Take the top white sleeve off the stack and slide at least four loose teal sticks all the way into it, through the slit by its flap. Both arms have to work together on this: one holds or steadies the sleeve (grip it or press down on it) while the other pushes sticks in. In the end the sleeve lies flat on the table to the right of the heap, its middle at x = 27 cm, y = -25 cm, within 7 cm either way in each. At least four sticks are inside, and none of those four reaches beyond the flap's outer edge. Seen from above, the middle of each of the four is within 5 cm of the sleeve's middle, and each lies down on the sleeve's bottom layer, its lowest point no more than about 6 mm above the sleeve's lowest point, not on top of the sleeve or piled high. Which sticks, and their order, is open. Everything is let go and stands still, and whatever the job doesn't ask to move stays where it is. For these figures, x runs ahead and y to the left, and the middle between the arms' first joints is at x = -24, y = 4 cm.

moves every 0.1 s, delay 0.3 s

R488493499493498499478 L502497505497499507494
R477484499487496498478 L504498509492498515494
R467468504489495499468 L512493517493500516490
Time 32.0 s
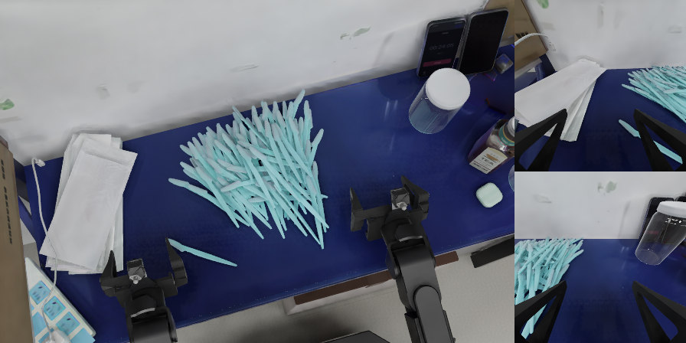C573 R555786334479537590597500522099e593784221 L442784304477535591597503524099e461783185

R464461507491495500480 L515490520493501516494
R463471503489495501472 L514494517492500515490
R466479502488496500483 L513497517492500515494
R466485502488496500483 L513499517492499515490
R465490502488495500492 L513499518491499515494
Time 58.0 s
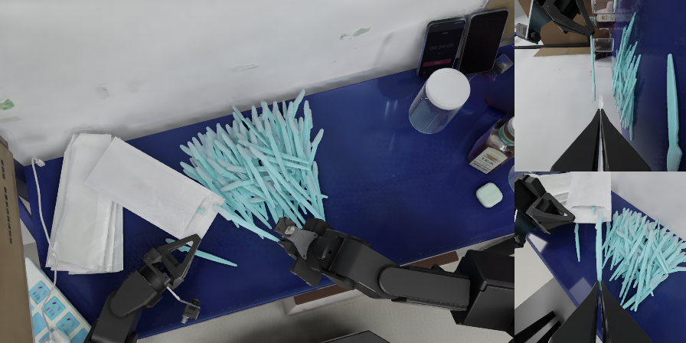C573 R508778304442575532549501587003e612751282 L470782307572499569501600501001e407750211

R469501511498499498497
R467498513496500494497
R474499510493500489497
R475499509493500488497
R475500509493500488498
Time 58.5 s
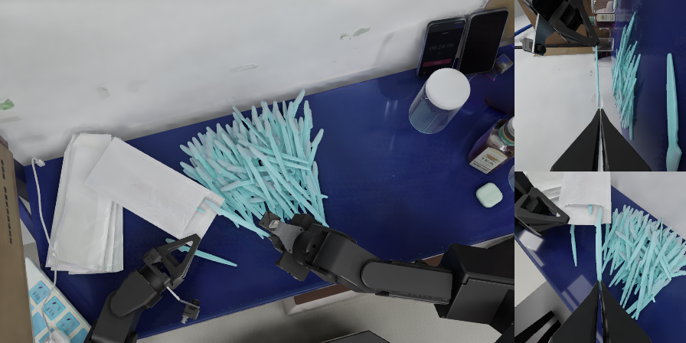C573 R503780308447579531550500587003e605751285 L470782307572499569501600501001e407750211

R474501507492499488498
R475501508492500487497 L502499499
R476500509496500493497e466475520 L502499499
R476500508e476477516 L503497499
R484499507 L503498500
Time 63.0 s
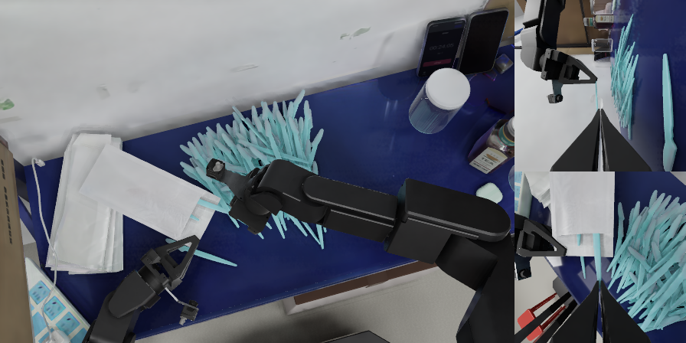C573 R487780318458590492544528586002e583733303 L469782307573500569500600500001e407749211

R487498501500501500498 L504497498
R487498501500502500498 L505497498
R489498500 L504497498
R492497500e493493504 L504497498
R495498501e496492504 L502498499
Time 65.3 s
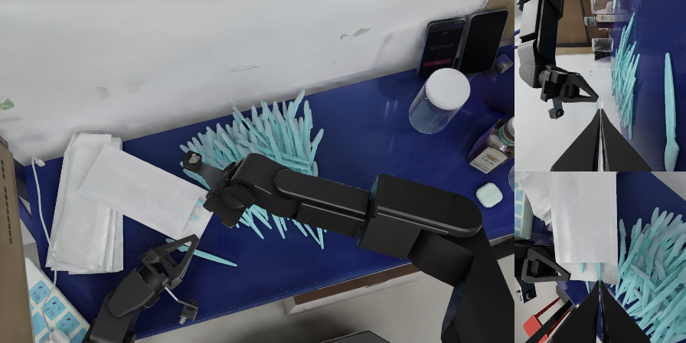C573 R475780321458590492547529583002e572730305 L469782307572499569501600500001e407749211

R497500503
hold
R500500500500500500514
R500500500500500500508
R500499500500500500505
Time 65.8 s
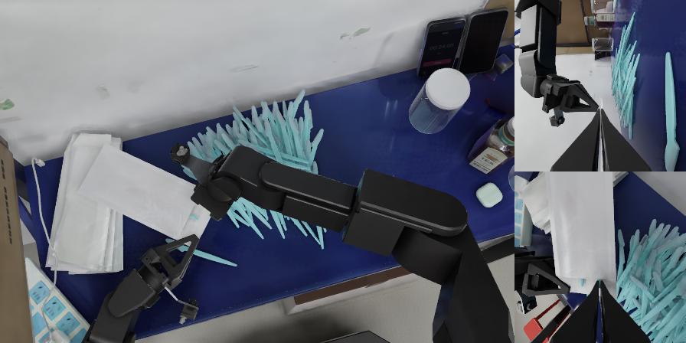C573 R472780324458591493548529583002e566729305 L469782307572499569501600500001e407749211

hold
hold
hold
R509489496
R517480491
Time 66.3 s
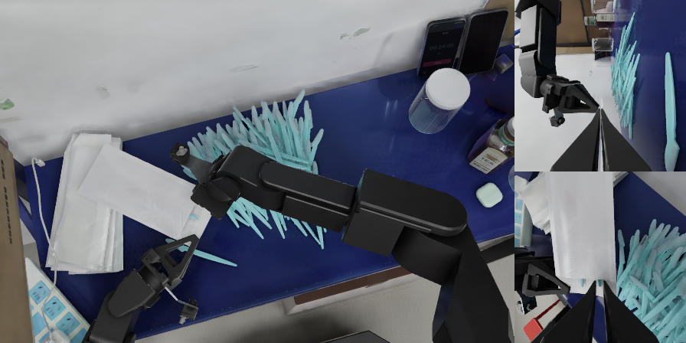C573 R472780324458591493548529583010e567729305 L469782307572499569501600500001e407749211

R519483499506504500500
R521493514511511499500
R519501516513513498500
R519505512512513498500
R521508509511513498505
R524510508510514498505
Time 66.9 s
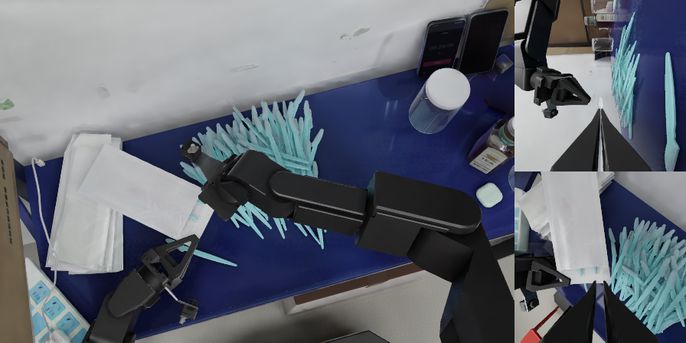C573 R477775326460591506558521579010e571728306 L469782307572499569501600500001e407749211

R531515504508515498500
R536517502507515498500
R541516500504514500500
R543515498502513502500
R537513497501511502500
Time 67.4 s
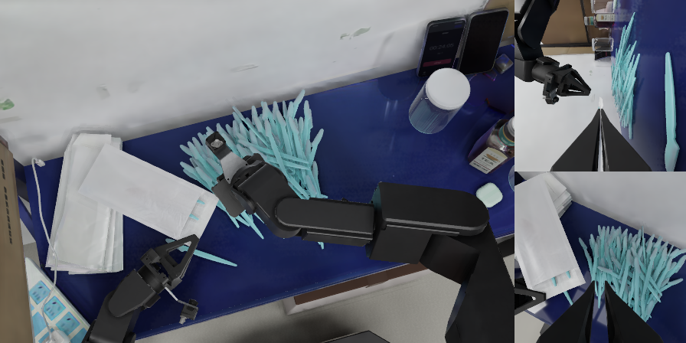C573 R486774333467588535578505562014e575730305 L469782307572499569501600500001e407749211

R537512497500511502500
R537509498501512502500
R539511498501512502500
R530518501500508501500e522520485
R519521502499505501500
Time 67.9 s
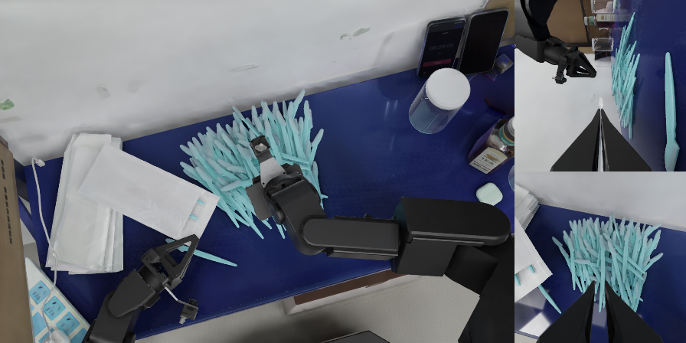C573 R502778334474585546590505543014e585736302 L469782307572499569501600500001e407749211

R516522503499506500500
R516521505499505499500
R514518505499504499500
R514517503499504499500
R513515501499503499500
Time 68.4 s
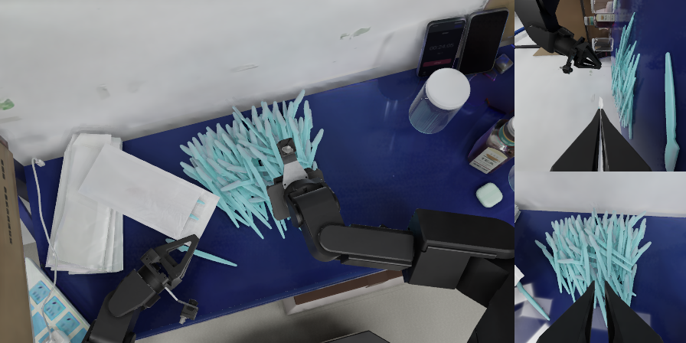C573 R510783335475583550594508534014e591742297 L469782307572499569501600500001e407749211

R510515500498502499500
R509515502
R508517502498502499500
R508517500498502499500
R508515497498502498500
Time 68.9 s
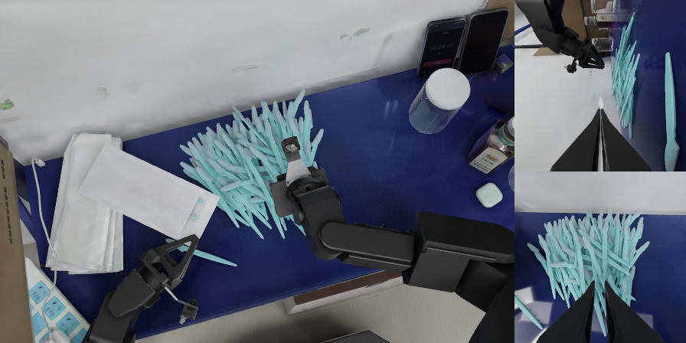C573 R511785337476583551595508531014e592744296 L469782307572499569501600500001e407749211

R506511496
R504509496
R504508496
R504508496
R503508496
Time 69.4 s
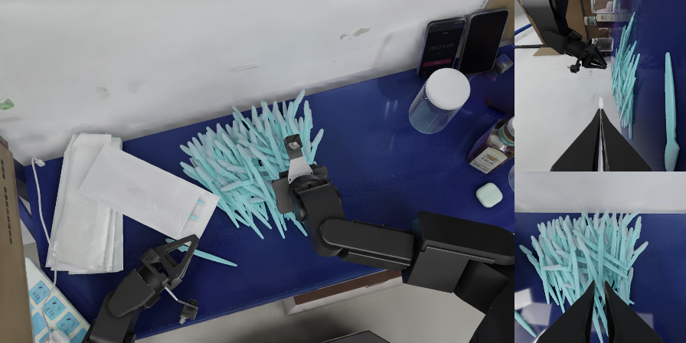C573 R512788339477583551595507530014e592745295 L469782307572499569501600500001e407749211

R503506498
R502502500
hold
hold
R500503501
R499506503
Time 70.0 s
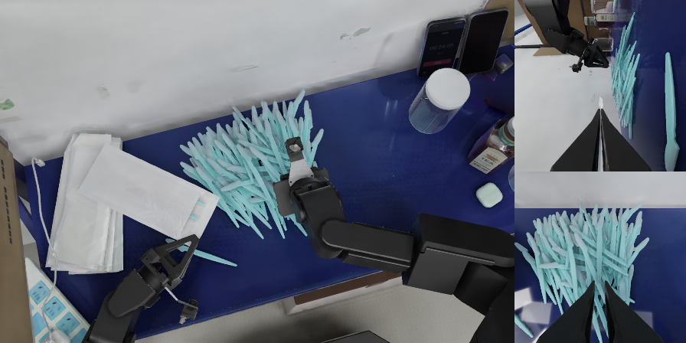C573 R513790338478584550595507529014e592746294 L469782307572499569501600500001e407749211

R499508503499501500500
R497506502
R494503501
R494502501
R495502500
R496501499
R495500499
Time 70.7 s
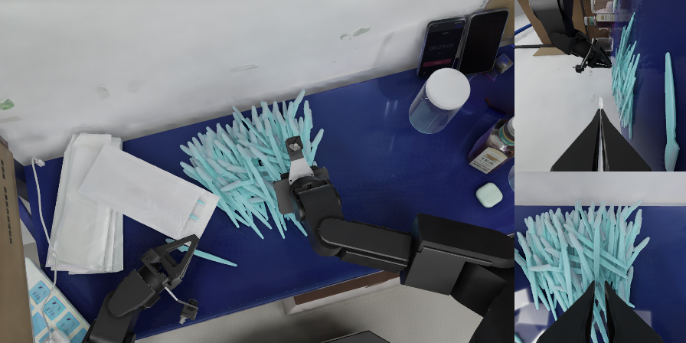C573 R514792339480584551596506529014e592747294 L469782307572499569501600500001e407749211

R495499499
R495499498
R496499499
hold
hold
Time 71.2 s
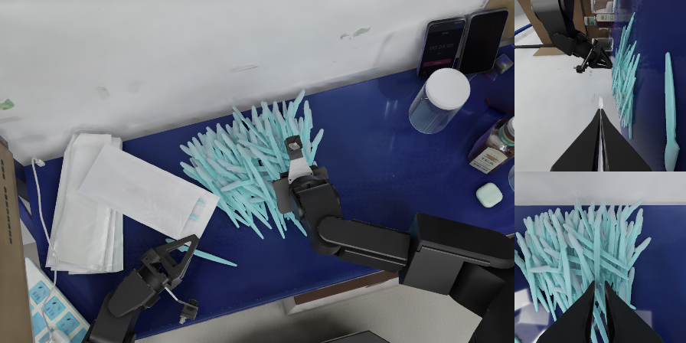C573 R513793339480584550596506528014e591747294 L469782307572499569501600500001e407749211

hold
hold
R500500500499500500485
R500500500499500500485
hold
hold
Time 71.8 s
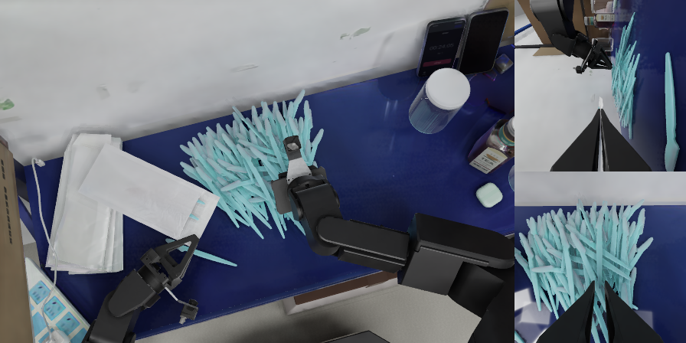C573 R512793339479584550596507528009e591747294 L469782307572499569501600500001e407749211

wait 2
R501485497507497501498
R501470495514495503498
R500468483513487503498
R506479474508483501498
R509485472506482500498
R507486470505481501498
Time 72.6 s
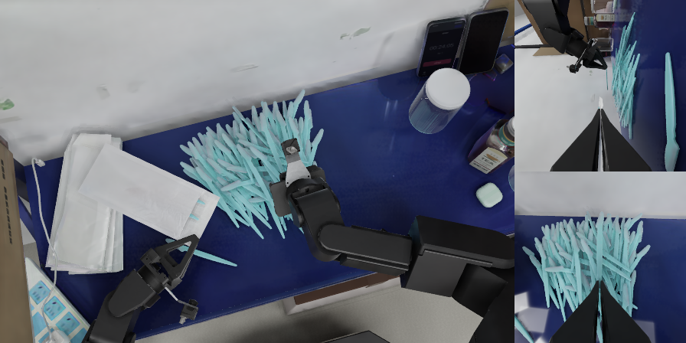C573 R510786338473578556594507534002e593746294 L469782307572499569501600500001e407749211

R506487468504480501498
R508488468504481501498
R507490469504481500498e528493492
R505492469503481499498
R502495473502483499498
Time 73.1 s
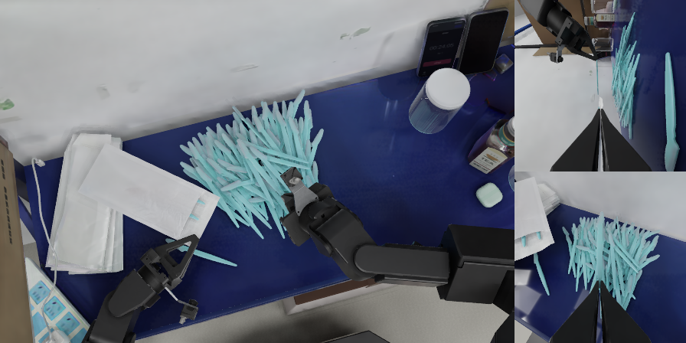C573 R510778324453572551577505564002e606743292 L469782307572499569501600500001e407749211

R501496480502486499498
R501498485501489499498
R500497490501491499498
R500497496501493498498
R499497498501495498498
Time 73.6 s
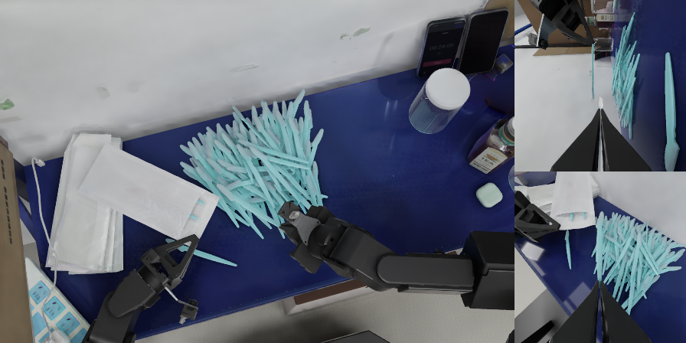C573 R508777310440572535553503585002e613740290 L469782307572499569501600500001e407749211

R499498499502496499498
R499499498501496499498
R499499499501496498498
R498498501501496499498
R498498502501497499498
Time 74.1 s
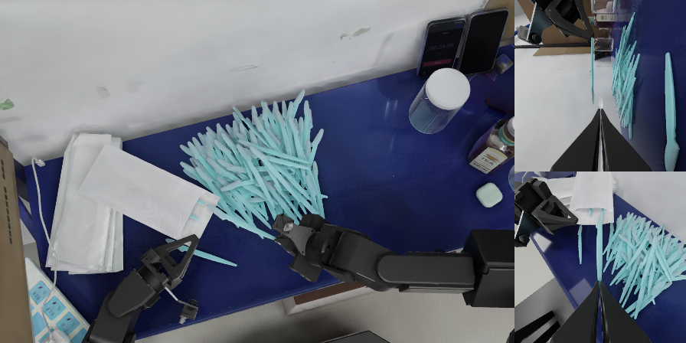C573 R506778305437573527543503590002e613739291 L469782307572499569501600500001e407749211

R499498503
R499496503
R499496502
R499496502
R499496502
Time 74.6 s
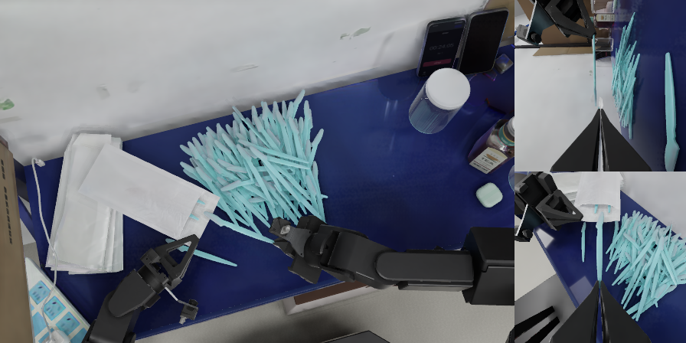C573 R506778304437574524539503592002e613738292 L469782307572499569501600500001e407749211

R499497502
R499498500
hold
hold
hold
hold
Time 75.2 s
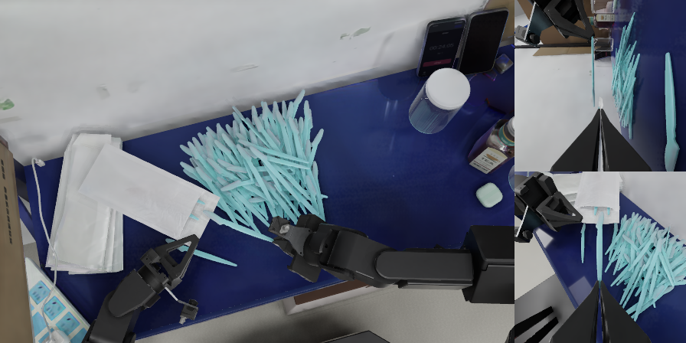C573 R505778305437574524538502592002e612737292 L469782307572499569501600500001e407749211

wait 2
R499501499500502498498
R497503498499503496498
R494503497500501496498
R494503500500500497498
R486503508
R477504514499500497498
R471504517496501490498
R472503517494501485498
